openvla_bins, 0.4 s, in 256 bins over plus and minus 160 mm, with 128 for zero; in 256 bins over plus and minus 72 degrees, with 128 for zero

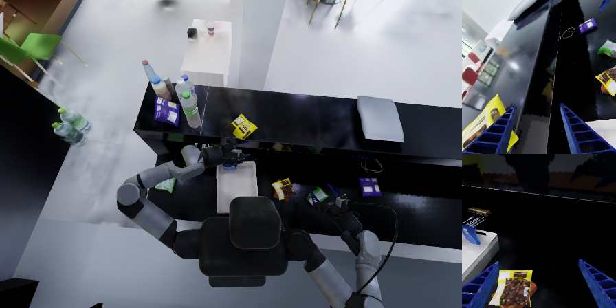R 463 180 987, -36 -73 58, 93 -32 17, 103. L 84 -27 924, 88 -19 43, 11 97 21, 61. Camera 1281, 1 -36 -93

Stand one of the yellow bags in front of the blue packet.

128 128 128 128 128 128 255 73 66 117 179 82 148 151
